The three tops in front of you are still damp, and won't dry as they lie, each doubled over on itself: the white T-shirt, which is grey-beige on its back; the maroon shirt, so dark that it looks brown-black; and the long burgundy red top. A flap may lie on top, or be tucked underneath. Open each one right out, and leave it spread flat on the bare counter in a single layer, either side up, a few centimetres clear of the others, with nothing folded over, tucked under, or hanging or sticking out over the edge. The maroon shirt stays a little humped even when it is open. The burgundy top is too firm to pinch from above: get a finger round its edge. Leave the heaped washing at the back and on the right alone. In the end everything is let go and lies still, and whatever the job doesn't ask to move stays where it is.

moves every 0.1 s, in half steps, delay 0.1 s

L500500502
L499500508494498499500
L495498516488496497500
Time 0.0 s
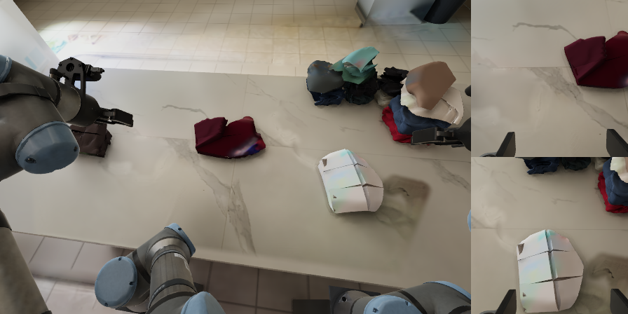C557 R614612330506586550599499489087 L411615355507588547599498488087

L493498529479492494500
L492498543471488493500
L491502561463484493500
L493510579455482496500
L499520600448480501500
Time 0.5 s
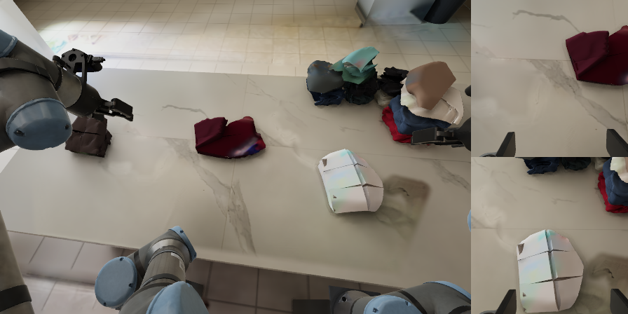C557 R614612330506586550599499489087 L410615361508593535600494494087

L509532622444478507500
L523548641441476515500
L541564659442476525500
L564584673445478535500
L589602683448480543500
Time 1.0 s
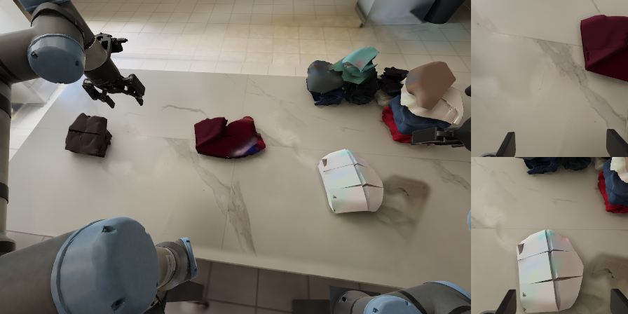C557 R614612330506586550599499489087 L412621380499600506600500507087

L615622686455482552500
L597600644468488541500
L617612638474490547500
L637626634479494552500
L665646634483496558500
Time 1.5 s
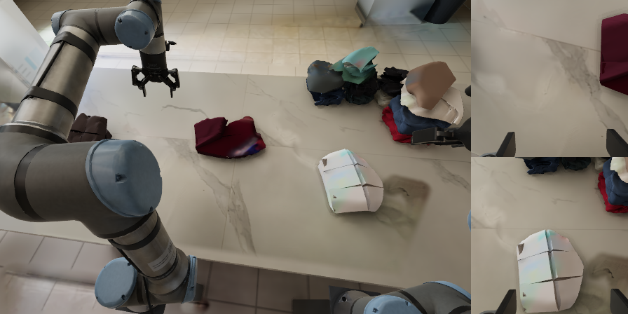C557 R614612330506586550599499489087 L430639407474595484595528513087

L636620604488498547500
L653630595494502549500
L662638584499504550500
L678648576503508552500
L687654565507510552500
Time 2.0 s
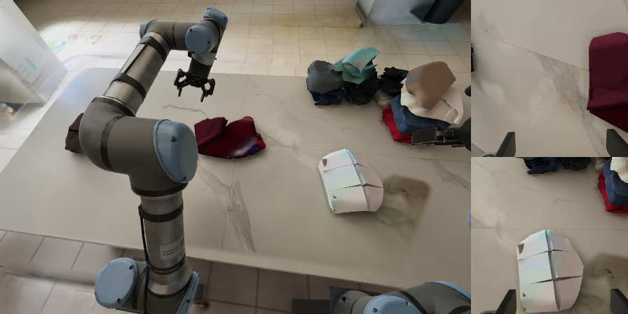C557 R614612330506586550599499489087 L453660422449584481584553511087

L679648550510512549500
L662634536512512543500
L635612522511510533500
L600582513510508525500
L565554506507506515500
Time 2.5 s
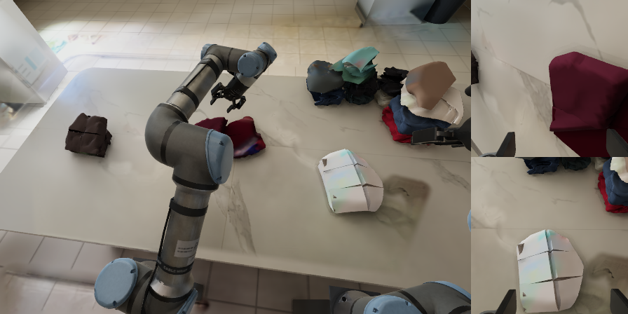C557 R614612330506586550599499489087 L475677427433573488572568510087

L536532503505504510500
L518516502
L508508501
L504504502
hold
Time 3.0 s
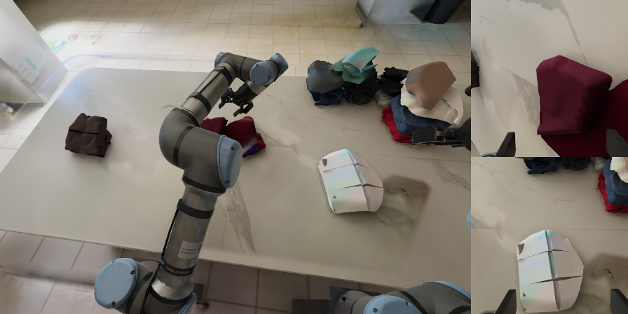C557 R614612330506586550599499489087 L479681427430571490570571510087

hold
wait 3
L500510504498500500476
L499522508498500502476
L499532512498500504476
L499540514499500506490
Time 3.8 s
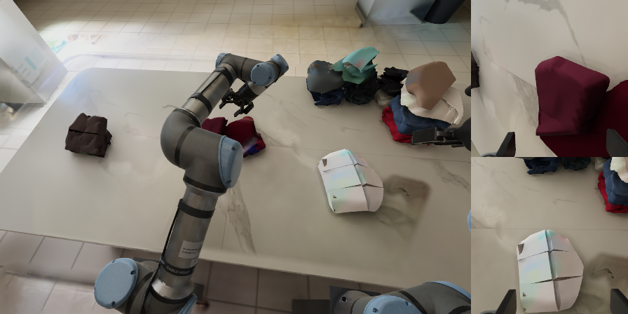C557 R614612330506586550599499489087 L479683428429570490569571509076

L499542516499500508488
L499538514499500506500
L499538514499500506500
L499538514499500506500
L499542516499500506500
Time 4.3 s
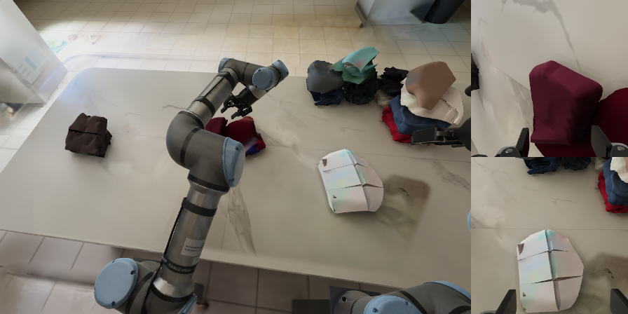C557 R614612330506586550599499489087 L479689431427567490567574509064

L499544516499500508500
L499544516499500508500
L499538514499500506500
L495538514499500506500
L493538513499500506500
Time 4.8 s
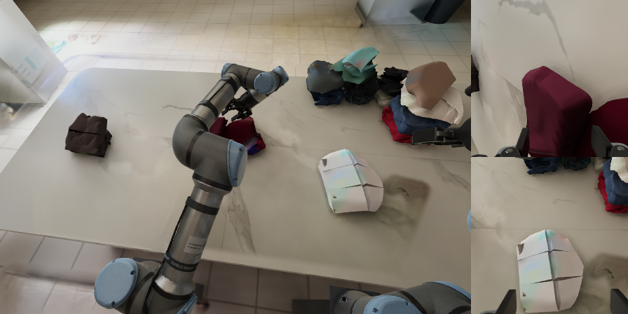C557 R614612330506586550599499489087 L479695433424565489564576508064

L489540515499500506500
L487542515499500508500
L479534510
L472526507
L470516501
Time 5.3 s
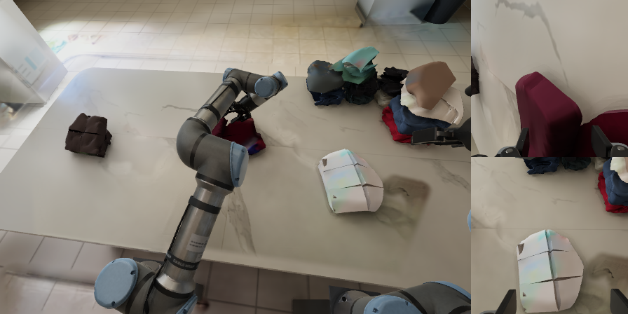C557 R614612330506586550599499489087 L478701434422562489561579508064

L468512499
L468502497
L468498497
L470498497
L474496498
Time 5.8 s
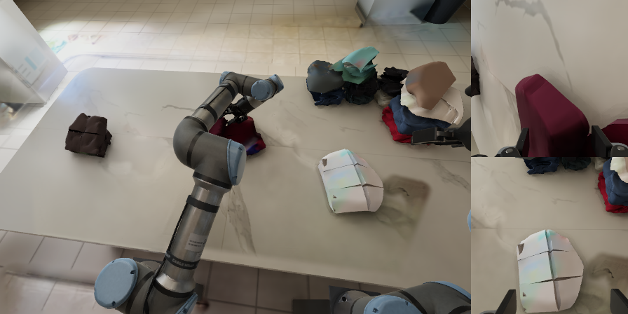C557 R614612330506586550599499489087 L473703434422561489561579507064

L476494498
L478492498
L480490498
L482490500
L484490499
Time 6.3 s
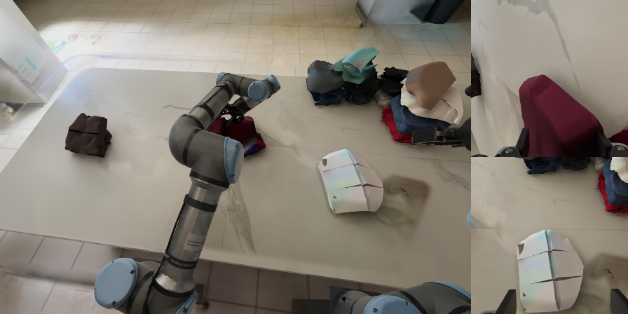C557 R614612330506586550599499489087 L470702434422561489561579507064

L486490499
L488490499
L488490499
L488490499
L490490501
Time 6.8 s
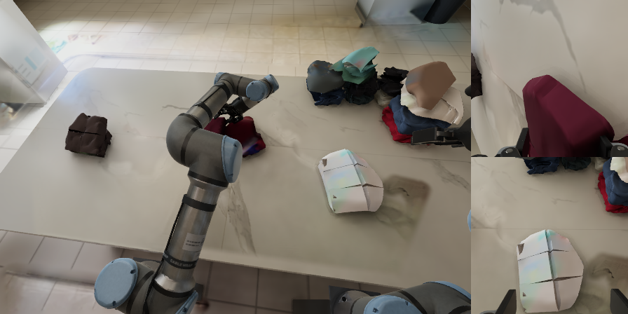C557 R614612330506586550599499489087 L468701433422561489561579507064

L490490501
L490490501
L490492501
L490492499
L490492499
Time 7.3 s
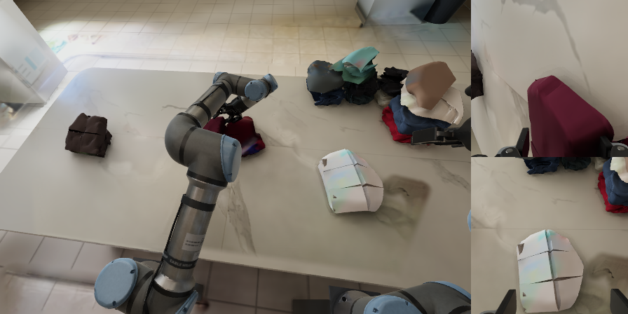C557 R614612330506586550599499489087 L467701433422561489561579507064

L490492499
L490490499
L490490501
L492492501
L492492501
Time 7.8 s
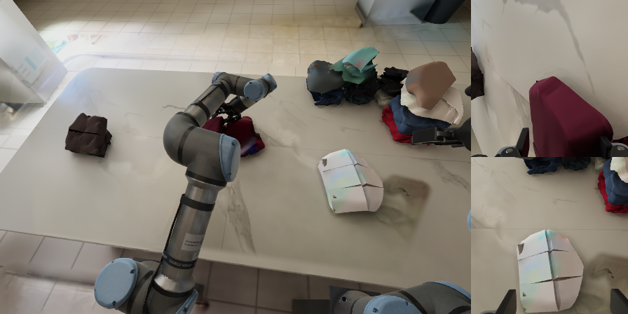C557 R614612330506586550599499489087 L466700433422561489561579507064

L494494501
L496494500
L496494500
L498496500
L498496500
hold
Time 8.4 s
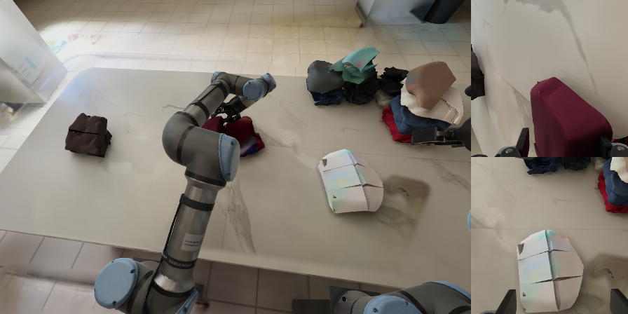C557 R614612330506586550599499489087 L465700433422561489561579508064

hold
hold
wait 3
L500500500500500500460
L500500500500500500460
L500500500500500500460
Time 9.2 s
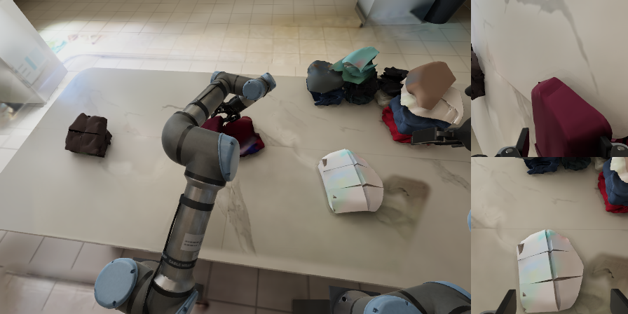C557 R614612330506586550599499489087 L465699433422561489561579508064

hold
L500500500500500500460
L500500500500500500463
L500500500500500500476
L500500500500500500476
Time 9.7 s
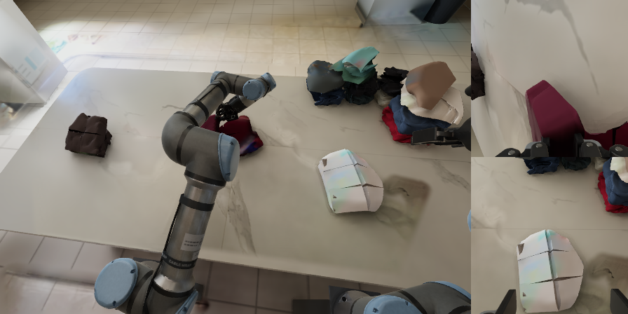C557 R614612330506586550599499489087 L465699433422561489561579508018

L500500500500500500482
L500500500500500500483
L500500500500500500483
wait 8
L502490500502500496490
L502478502503500492490
L504466502503500488490
L504458502503500486490
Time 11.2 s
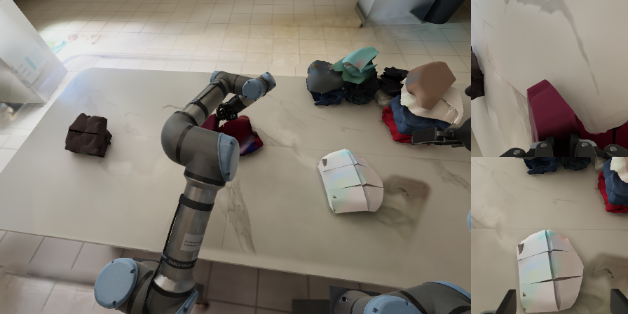C557 R614612330506586550599499489087 L465698433423563489562578508016

L506454501503500484490
L506452501505500484490
L506452501505500484490
L506456501503500486490
L502456500504500480490
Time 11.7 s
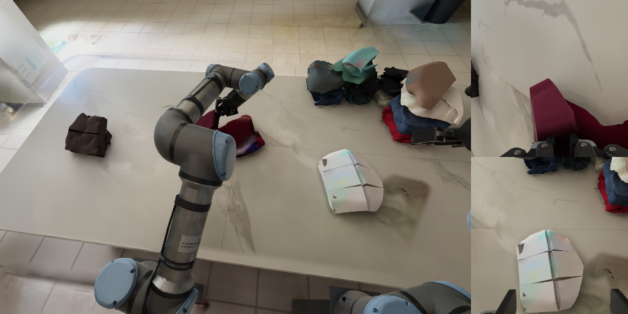C557 R614612330506586550599499489087 L466691433428569490568572510016

L500456500505500471490
L498458498507500467490
L494458499509500461490
L490458497510500457490
L490464499509500461490
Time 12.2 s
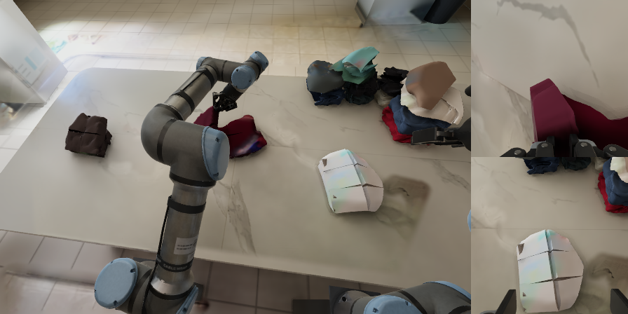C557 R614612330506586550599499489087 L466685433440580493579560512016

L486466497510500459490
L482468496510500457490
L482472496509500461490
L475474494510500457490
L471476495510500455490
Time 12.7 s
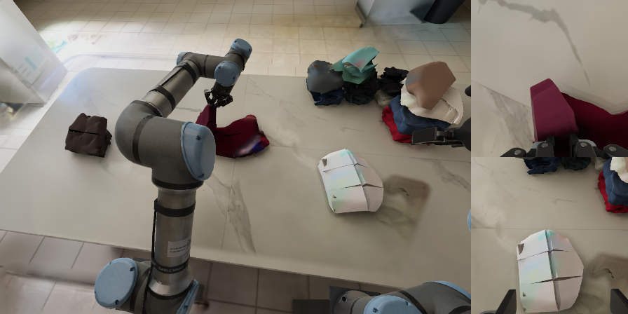C557 R614612330506586550599499489087 L463680433459591497590541514015

L473480494509500461490
L469482493511500461490
L467484493511500461490
L465486493509500461490
L461488491510500459490
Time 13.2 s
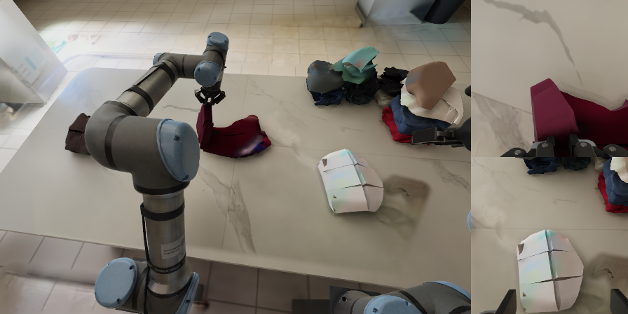C557 R614612330506586550599499489087 L459677432479598501597520516015

L461488491510500457490
L461490491508500459490
L461490491508500459490
L459492492509500461490
L459492492509500461490
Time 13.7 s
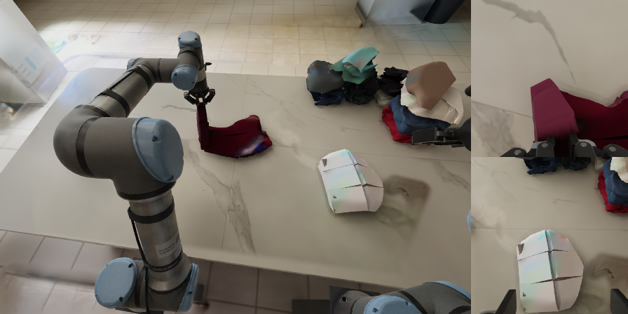C557 R614612330506586550599499489087 L453676430500600505599499517015

L467494493507500469490
L467496493507500469490
L465498491507500469490
L461498491509500467490
L465498493507500471490
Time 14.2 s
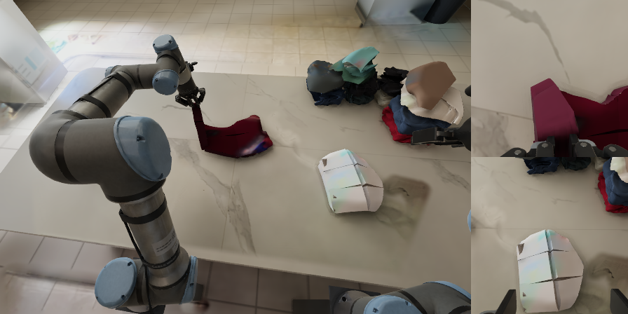C557 R614612330506586550599499489087 L447675429518598509597481516015

L465498491507500471490
L463500491507500471490
L459500492507500469490
L459500492507500469490
L457500492507500471490
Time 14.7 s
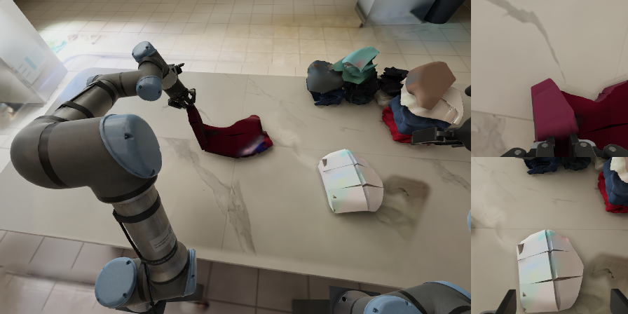C557 R614612330506586550599499489087 L441675428533594513593466515015

L457500492507500471490
L455500490507500471490
L455502490507500471490
L463502491506500475490
L465506491504500478540
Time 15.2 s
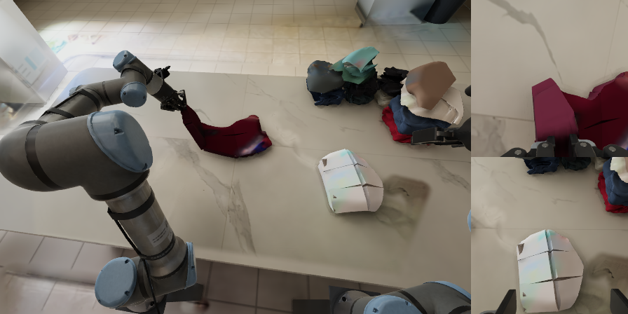C557 R614612330506586550599499489087 L435675427546587516586452514015

L465510491504500480540
L463514491504500480540
L461518491504500480540
L459522490504500478540
L463524491504500480526
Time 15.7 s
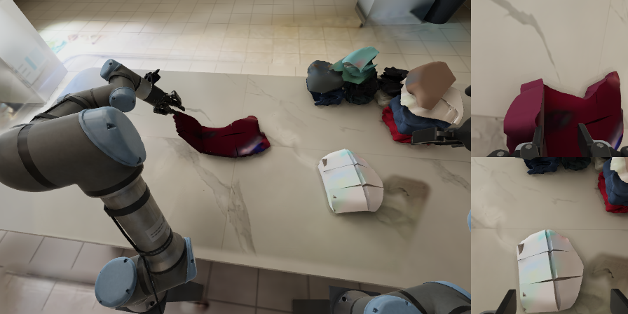C557 R614612330506586550599499489087 L429677425555581518581442512053

L465528491502500482511
L467530491503500486509
L467534493501500488500
L467536493501500488500
L467538493501500490500
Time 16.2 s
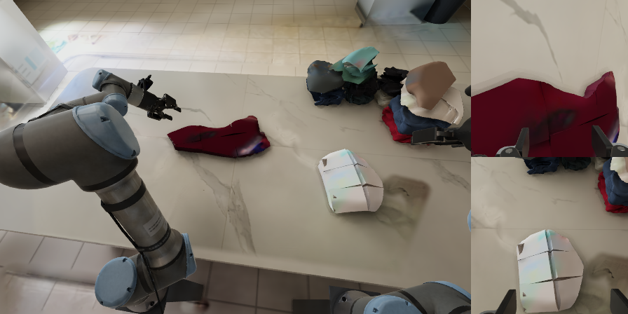C557 R614612330506586550599499489087 L424680424562576520576436511064

L467538491501500490500
L469540491501500490500
L473534492501500492500
L475538494501500492500
L477540494501500494500
